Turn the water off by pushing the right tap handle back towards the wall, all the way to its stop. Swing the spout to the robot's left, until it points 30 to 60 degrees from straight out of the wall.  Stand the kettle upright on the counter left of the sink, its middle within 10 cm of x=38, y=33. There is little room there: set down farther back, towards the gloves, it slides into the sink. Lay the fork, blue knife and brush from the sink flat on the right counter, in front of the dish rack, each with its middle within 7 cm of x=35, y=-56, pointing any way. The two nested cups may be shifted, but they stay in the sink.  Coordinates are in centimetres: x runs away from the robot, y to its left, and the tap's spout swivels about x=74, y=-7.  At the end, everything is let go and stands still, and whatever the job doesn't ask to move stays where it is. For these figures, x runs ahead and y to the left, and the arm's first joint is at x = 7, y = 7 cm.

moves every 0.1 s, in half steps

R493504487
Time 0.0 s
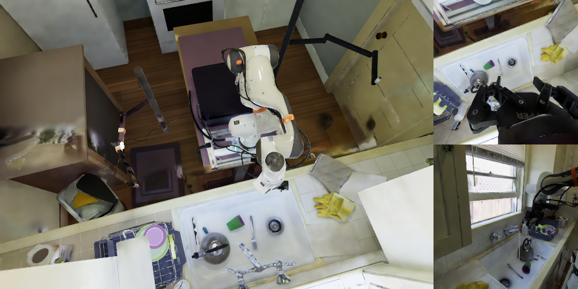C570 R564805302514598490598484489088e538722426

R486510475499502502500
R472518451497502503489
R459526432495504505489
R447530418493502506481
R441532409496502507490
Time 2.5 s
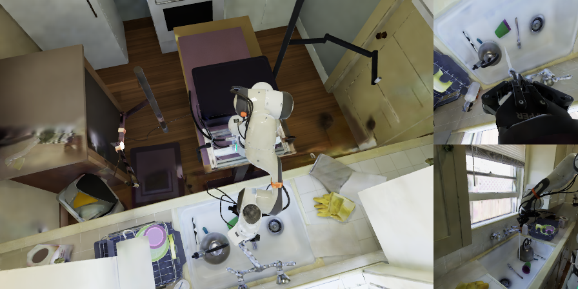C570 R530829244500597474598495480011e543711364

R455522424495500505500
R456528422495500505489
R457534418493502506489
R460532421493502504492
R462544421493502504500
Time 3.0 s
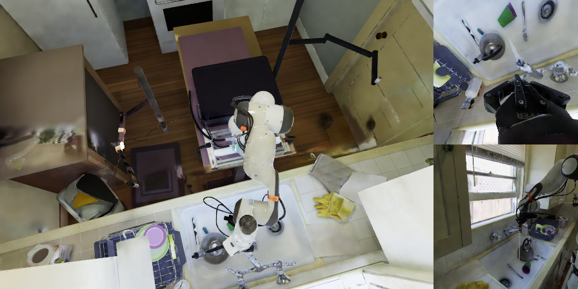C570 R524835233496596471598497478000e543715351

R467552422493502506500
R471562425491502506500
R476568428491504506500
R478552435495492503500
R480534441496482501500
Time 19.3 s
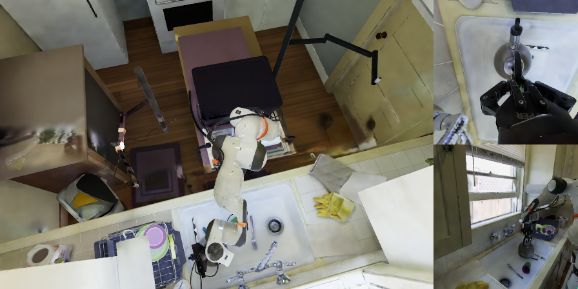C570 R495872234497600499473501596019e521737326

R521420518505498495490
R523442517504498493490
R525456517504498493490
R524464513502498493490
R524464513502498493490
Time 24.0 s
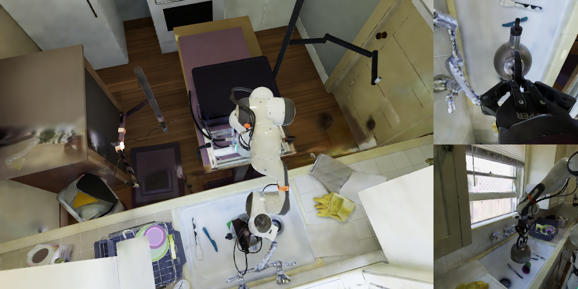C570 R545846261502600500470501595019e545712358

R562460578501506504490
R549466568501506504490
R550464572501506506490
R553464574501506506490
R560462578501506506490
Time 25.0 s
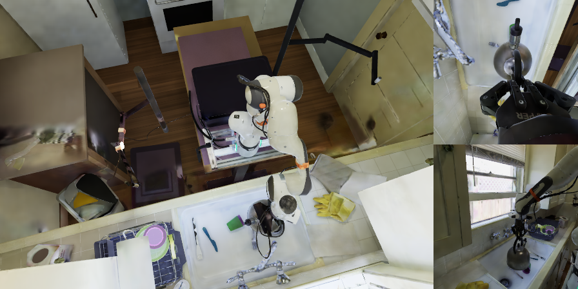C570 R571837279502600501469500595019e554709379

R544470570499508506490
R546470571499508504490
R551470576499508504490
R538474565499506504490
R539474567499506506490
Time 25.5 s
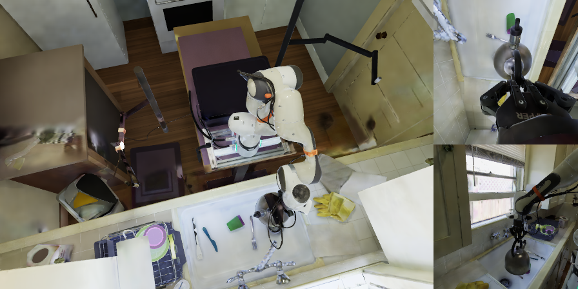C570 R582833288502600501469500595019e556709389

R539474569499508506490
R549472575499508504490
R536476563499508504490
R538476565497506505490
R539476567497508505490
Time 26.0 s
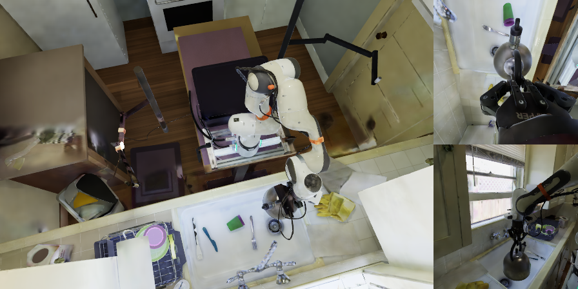C570 R594830298502600501469500595019e556711399

R548476571499508504490
R535478559499508504490
R538480557497508505490
R542482556497508505490
R551484560499508504490
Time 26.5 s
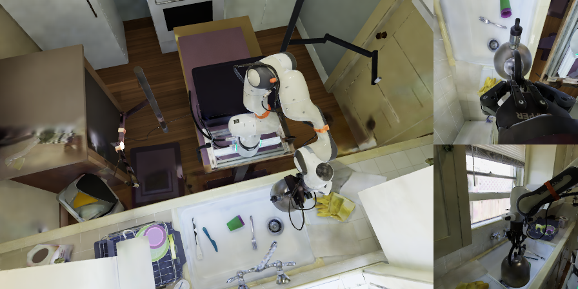C570 R605827308502600501469500595019e555712405

R541486550499508504490
R548486544499508504490
R555486540499508504490
R567486539499508504490
R577492539500506502490
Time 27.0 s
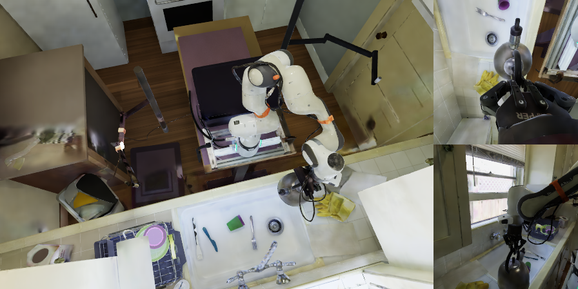C570 R617826317501600499469501595019e555713408

R576498535502506501490
R559502525502508501490
R540518513502508501490
R525528502502508501490
R516534496500508502490
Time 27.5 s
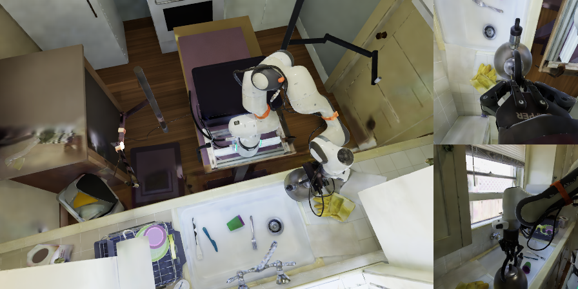C570 R627829322501600500469500595019e556712405

R508534492500508502490
R502530489499506502490
R495524487499506502490
R490518486497506503490
R488518486495506505490
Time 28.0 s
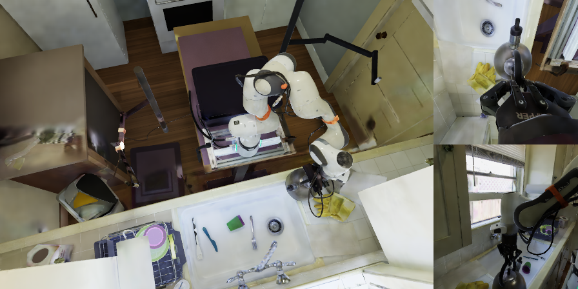C570 R629834323502600502470498595019e558711399

R487520489495506505490
R485522489495506505490
R483518490495506505490
R483514490495506505490
R483510490495506505490
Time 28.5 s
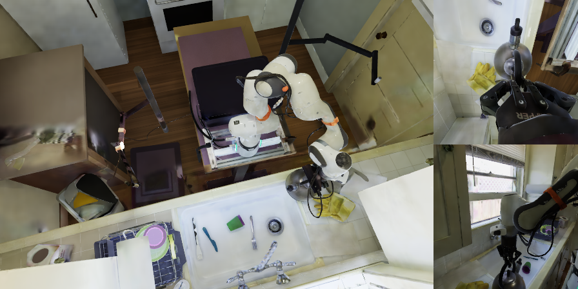C570 R630836322503600503470498595019e558711397

R483508490493506506490
R483508490493504506490
R483508490493504506531
R486506491495504505531
R490502492497504505530
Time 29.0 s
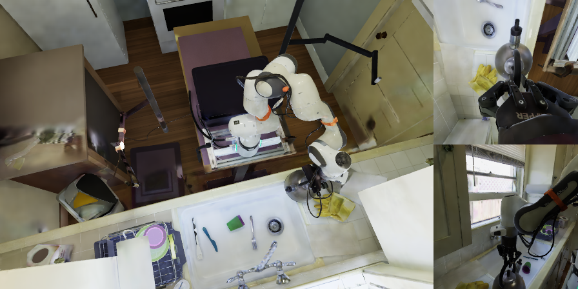C570 R629836321501600500472500596033e559711397

R492502500499502504521
R493504504500500502512
R495502505
R495502503
R495502503
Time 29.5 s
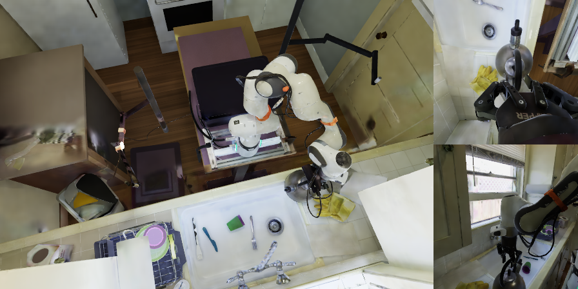C570 R628836321500600499472501596049e559711397

R495502503
R495502503
R497502503
R497502503
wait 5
R502482501502500500495
R502466501502500500495
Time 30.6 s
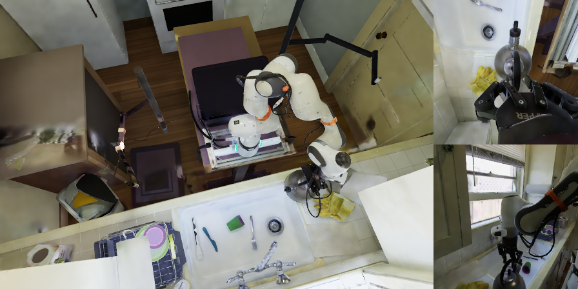C570 R627836321499600500472500596046e558711398

R502436500
R505410497
R485412487499510496500
R462426480499518496500
R450446479501522496500
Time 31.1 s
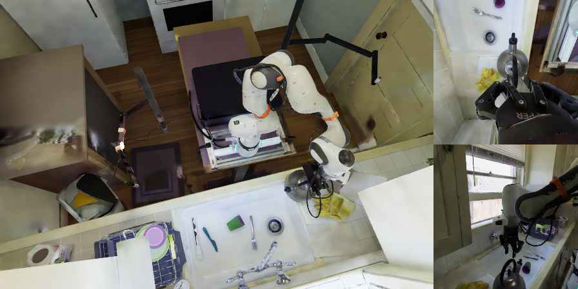C570 R622824318498600499477500597044e556713406

R436470474501526496500
R427488470501530496500
R418500466501534496500
R434504475501528498500
R434510473501530498500
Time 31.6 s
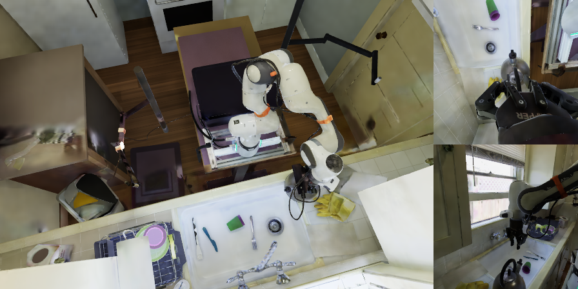C570 R609821312499600500492500600044e554714411

R433514471501534498500
R425518463501538498500
R441516469500530498500
R444526462498532499500
R445538458498534499500
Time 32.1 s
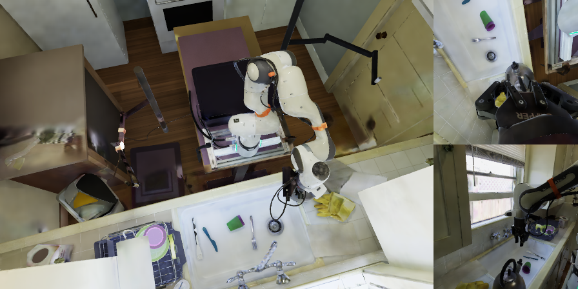C570 R597823308499600502509499600044e556714411

R439548451498536499500
R451544458498528499500
R456552455500530500500
R458562453498532500500
R454572447498534500500
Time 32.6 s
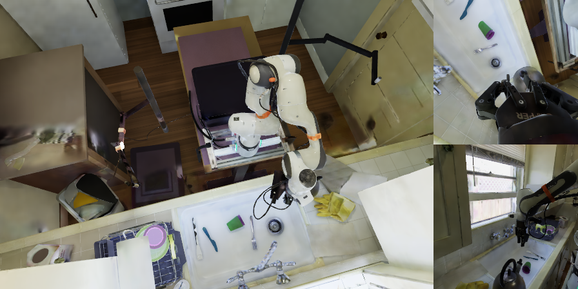C570 R586831301500600500529500596044e558713404

R463564456500528500500
R463568456500528500500
R464570451500530502500
R458578446500532502500
R469568456500526502500
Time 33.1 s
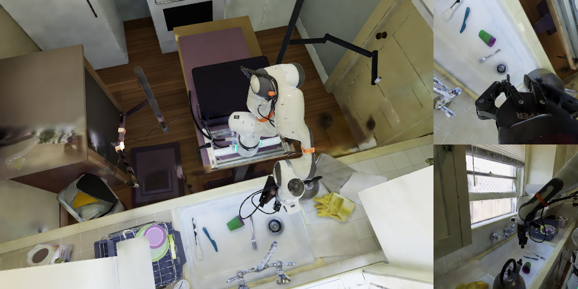C570 R576842294500600500545500589044e559710391

R470572454502528500500
R470572452500530498500
R468576444500532498500
R478566450500526498500
R481570449501528498500
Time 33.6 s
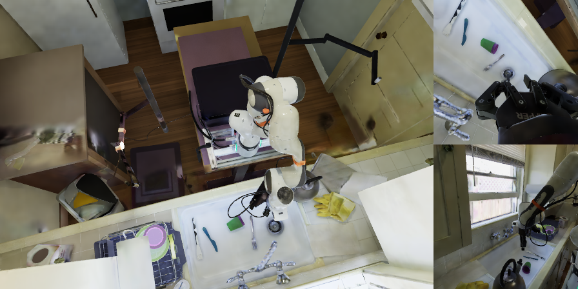C570 R567853288498600500559501581044e555710375

R481576445501530496500
R478582442501534496500
R486572450501528494500
R488580449501530494500
R487586448501532494500
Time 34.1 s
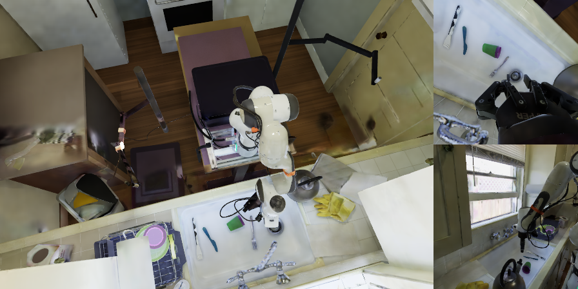C570 R560863281498600500572502569044e548713358

R484596444499536494500
R493584452501530494500
R497592455501530494500
R502596456501532496500
R501604454499534496500
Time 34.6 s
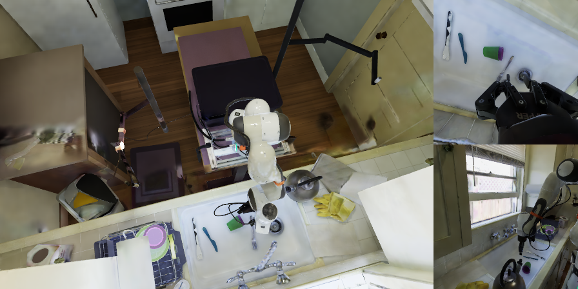C570 R555876275499600500584501554044e540720342

R503592462500528498500
R506598466500528498500
R506604466500530498500
R508612463500534498500
R507600469500526498500
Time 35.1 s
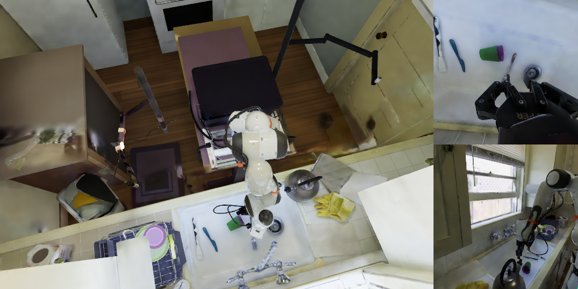C570 R554890270500600500593500538044e540729329

R509606471500526500500
R509610471500528500500
R512614472500530500500
R511598477500526500500
R511594479498524500500
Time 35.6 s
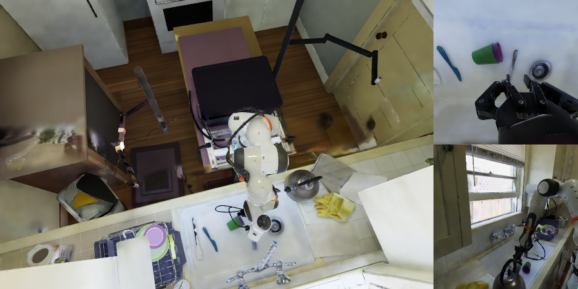C570 R555904266501600501597499523044e542740318

R510584481498522500500
R508578484498520500500
R509570487500518500500
R508564490500516500500
R506556492500514502500
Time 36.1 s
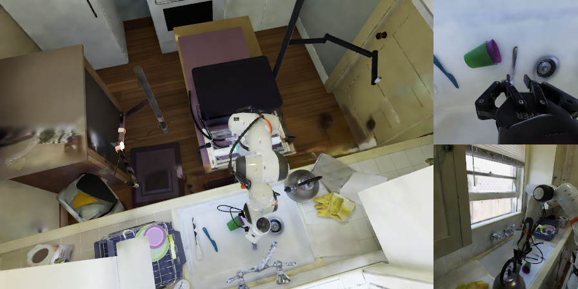C570 R556912264501600501599499514044e543748313

R506552492499512502500
R507550494499512502500
R507548496498512500500
R505548497500512500500
R504544499500510500500
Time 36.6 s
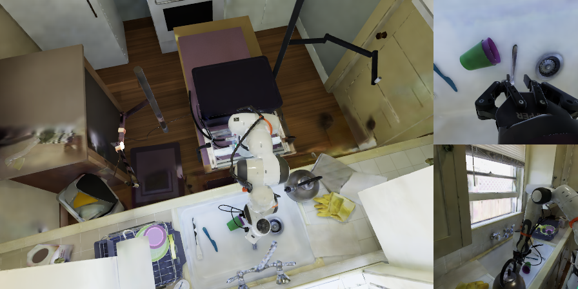C570 R556916262501600501600499509044e545751310

R504538499500508500500
R504534501
R504530501
R503528503
R503528503
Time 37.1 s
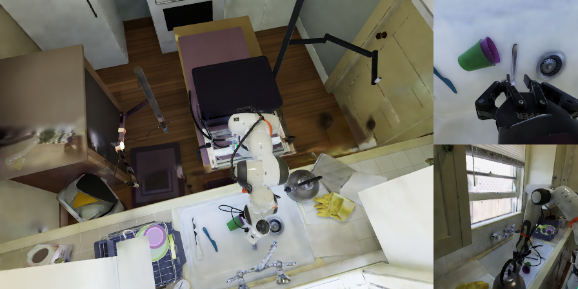C570 R556918262501600501600499507044e545753310

R503526503
R502520501
R502510500
hold
R500496498
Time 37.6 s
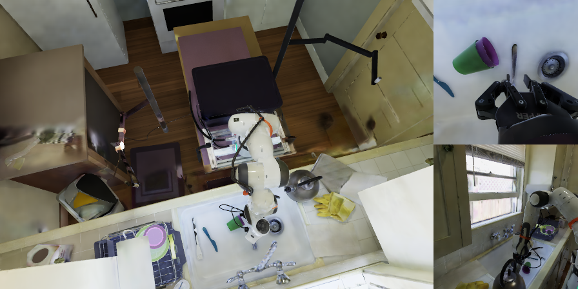C570 R557921262501600501600499506044e546756308

R498494500
R499494502
R499494502
R500494502
R500494502
R500494502
R500494502
R501494504
R499496504
R499496506
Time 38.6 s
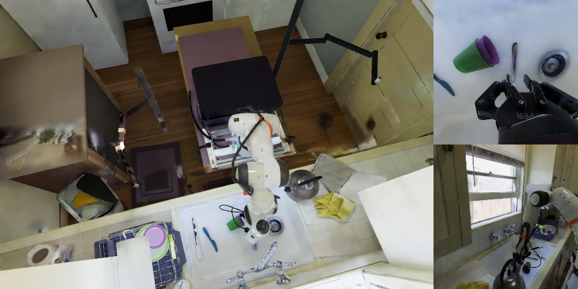C570 R556921262501600500600499506044e546756308

R499498506
R499498506
R499498506
R499498504
hold
hold
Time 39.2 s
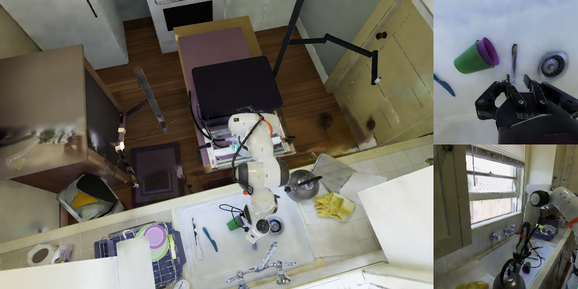C570 R556920263501600500600499506044e546756308

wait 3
R500514500
R498528500
R498548499
R495566497
R496574491
R498576484
R499570480
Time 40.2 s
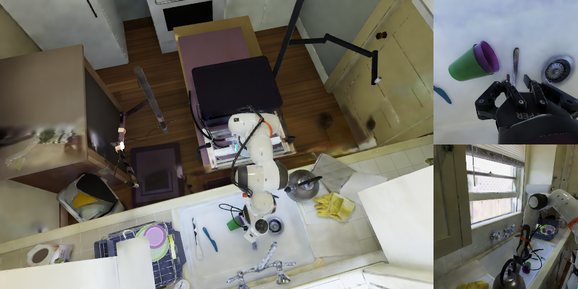C570 R556927265501600503600499505044e546761306

R501562479494498501500
R503548479494498501493
R503534479494498501493
R503524479494498499480
R502520481494498499485
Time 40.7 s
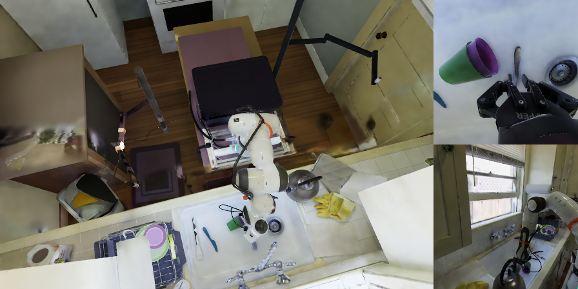C570 R556931264500600502600500506029e547765305

R500518482496500499465
R500520484496500501476
R501520485496500501477
R501518487496498501487
R502516491
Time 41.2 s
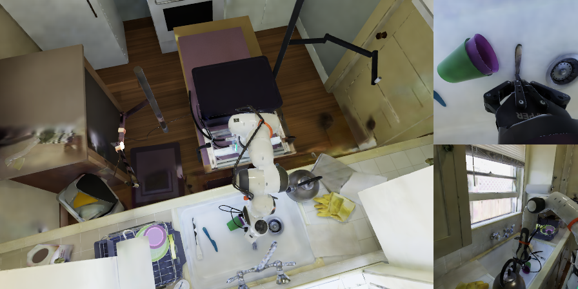C570 R556932263500600501600500506000e547766304

R502514493
R501514496
R501514496
R501514498
R501514498
R501514498
R501514498
R501498498
R501484498
R501458498
R502430500
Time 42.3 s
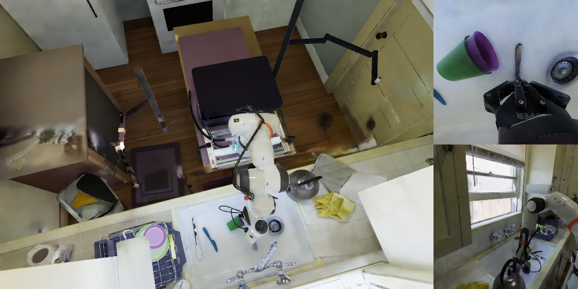C570 R556931262500600500600500507000e548765305

R500404502
R500386510
R501390522
R501400529508500498500
R502428534508500498500
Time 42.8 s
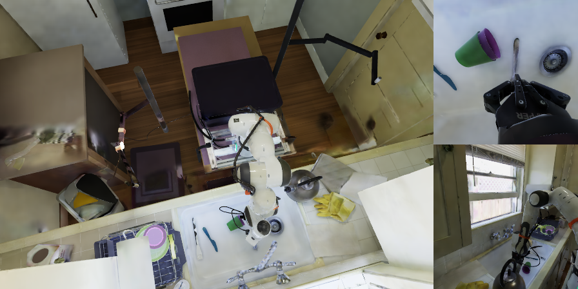C570 R556918258499600497600501506000e547755309

R500450535508500498500
R498468533506500499500
R499476531506500499500
R500478527506500499500
R500478525
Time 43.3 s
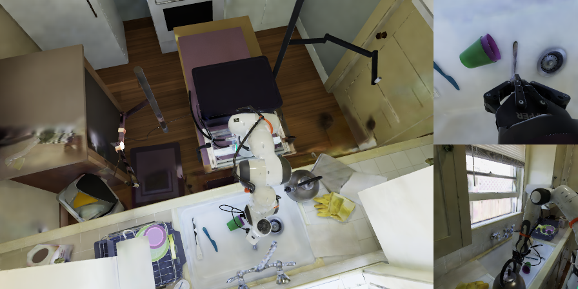C570 R556916260500600498600501506000e547752310

R501478520
R499482513
R499488506
R500496502
hold
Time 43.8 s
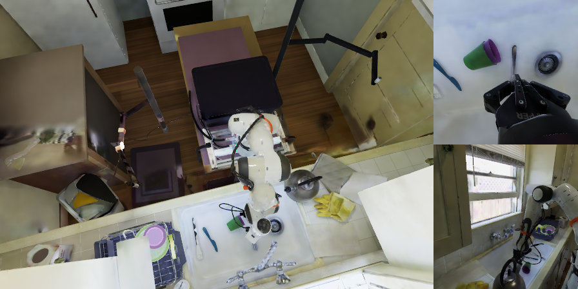C570 R556912262500600500600500506000e546748312

R502506500
R501506498
R500506498
R500506498
R500506498
R500506498
R500506498
R499506496
R501504496
R501504494
R501502494
R501502494
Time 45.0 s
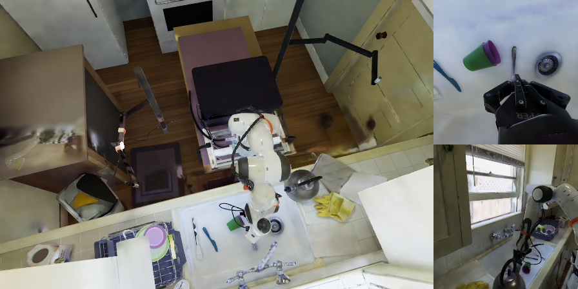C570 R556913263500600501600500506000e546749312

R501516494500498500514
R502530493500494500510
R505554495500492500526
R505574495498490500516
R507586494498488500531
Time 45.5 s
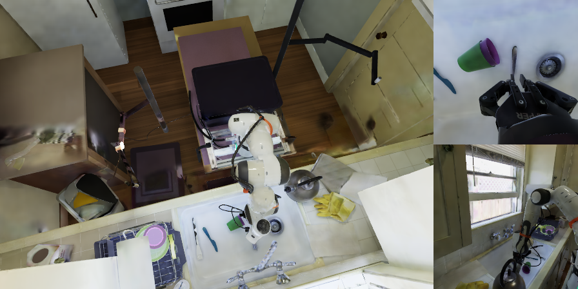C570 R557919263501600502600499509027e546754309

R504592493498486500522
R502584489496490501513
R499572488496492501500
R497556486496496501500
R497544488
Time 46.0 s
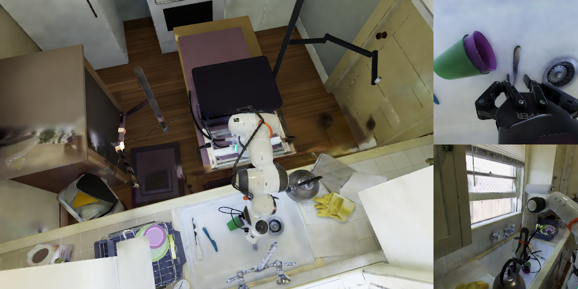C570 R557933263501600502599498512044e547766304

R497526488497496503494
R495512489497496503494
R496502491497496503480
R498502492497496503485
R499502496497496503465
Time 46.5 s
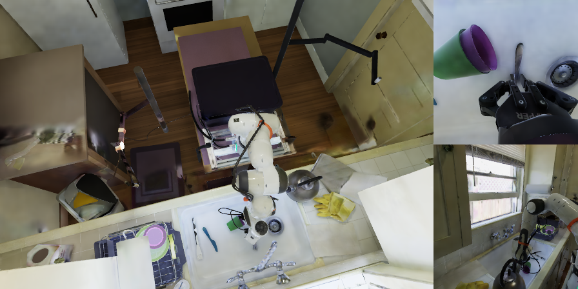C570 R557935262501600501599499513023e547768304

R500502498498496500475
R500502500498498500477
R500502500498498500486
R500502500498498500489
R500502500498500500489
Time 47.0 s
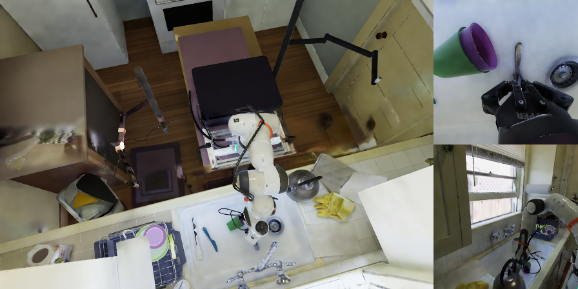C570 R557935262500600501599499515011e548768304

R498502500498500500489
hold
hold
hold
hold
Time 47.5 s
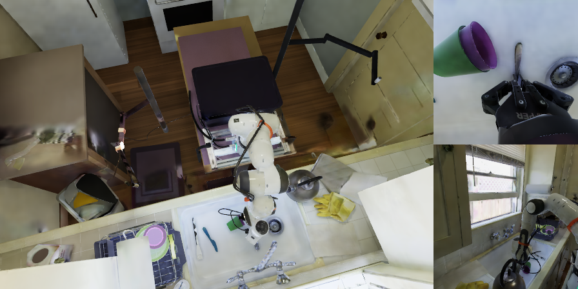C570 R557935262500600500599500515011e548768304

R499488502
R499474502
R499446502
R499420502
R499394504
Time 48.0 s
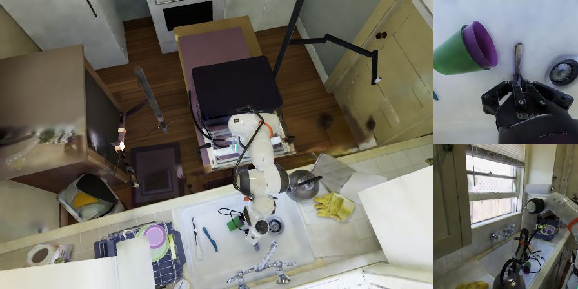C570 R557932260500600498599500514011e548766304

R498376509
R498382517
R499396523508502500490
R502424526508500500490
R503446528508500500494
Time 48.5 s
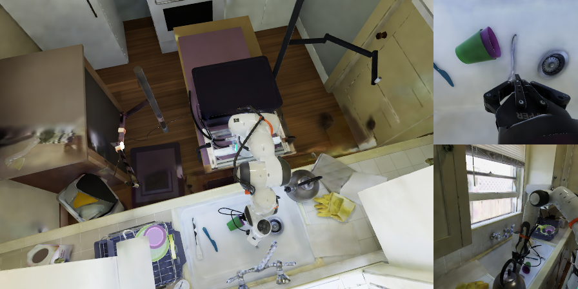C570 R557918259500600497599501514000e547755309

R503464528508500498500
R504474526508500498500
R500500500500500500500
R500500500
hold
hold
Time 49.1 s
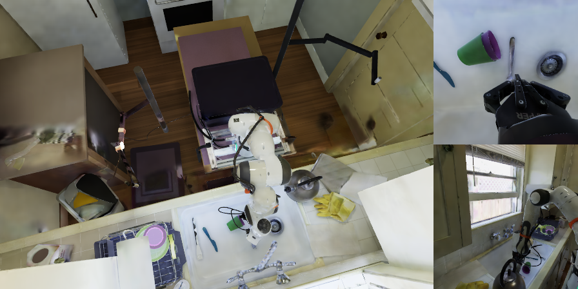C570 R556917260500600497599501514000e547753309

R497512503500500500514
R492522508502498500512
R487538513502498500526
R485548514504498499516
R484556510502498500524
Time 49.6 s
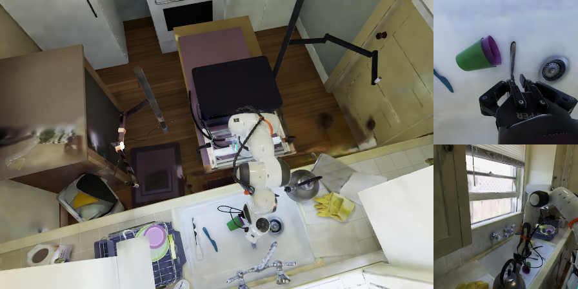C570 R555922264500600500599500514027e547756308

R486558503502496500515
R490544494500496500506
R495540489
R497534486
R497532486
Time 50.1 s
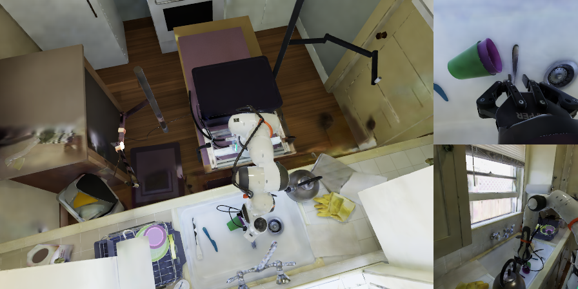C570 R554929265500600501599500513037e547763305

R497526486
R497524486
R499522486
R499520486
R499522486
